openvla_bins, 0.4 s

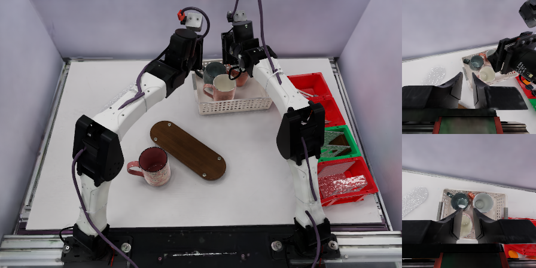R 101 -274 1045, -18 -43 89, 98 -15 13, 26. L -22 -251 955, 20 -59 78, 98 15 -14, 26. Camera 946, 0 -52 -86

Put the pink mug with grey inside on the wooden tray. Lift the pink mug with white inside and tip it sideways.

157 114 142 131 132 139 73 152 134 157 121 129 135 73
